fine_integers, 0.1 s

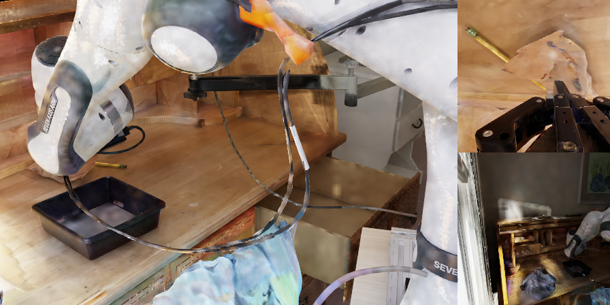R 732 -269 239, 36 -52 -77, 61 76 -22, 0. Camera 108 661 715, 26 -88 -40, -96 -28 0
73161,-26892,23874,7571,24273,-5601,3

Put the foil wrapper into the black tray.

74337,-27771,22382,7439,24128,-5724,17
